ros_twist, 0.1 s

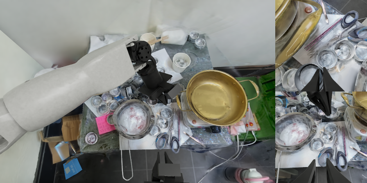R 365 -222 117, 84 1 -54, 1 -100 0, 16. L 545 -241 64, -45 -44 -77, -70 72 0, 5. Camera 366 -172 600, 37 5 -93, 3 -100 -4

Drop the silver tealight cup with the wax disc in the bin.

right_twist: {linear: {x: 0.000, y: 0.000, z: 0.000}, angular: {x: 0.00, y: 0.00, z: 0.00}}
right_gripper: {position: 0.017}
left_twist: {linear: {x: 0.016, y: 0.016, z: 0.040}, angular: {x: 0.04, y: 0.03, z: 0.27}}
left_gripper: {position: 0.001}
